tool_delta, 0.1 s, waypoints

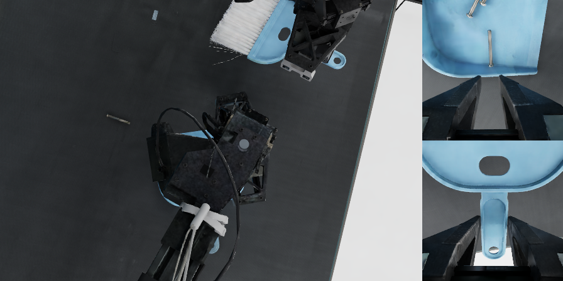R 154 600 228, 8 100 -5, 50 0 87, 24. L 36 638 65, 0 100 0, -17 0 99, 15. Camera 693, -1 99 14, 100 1 0

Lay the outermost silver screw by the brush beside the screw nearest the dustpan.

R500500500499499500476 L506500499499500498501
